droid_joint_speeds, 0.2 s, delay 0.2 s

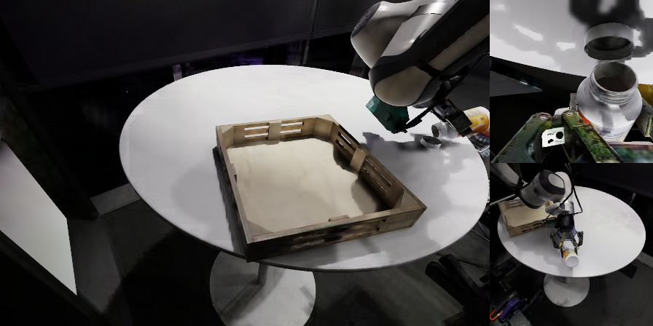R joints 48 54 -50 -113 -2 114 124, 460 -153 53, -50 -64 -59, 80 -59 -4, 56. Camera 320 521 324, 65 -42 -64, -53 -85 2

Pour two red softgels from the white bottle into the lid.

[0.29, 0.06, -0.14, -0.27, -0.09, 0.38, 0.32, 0.82]
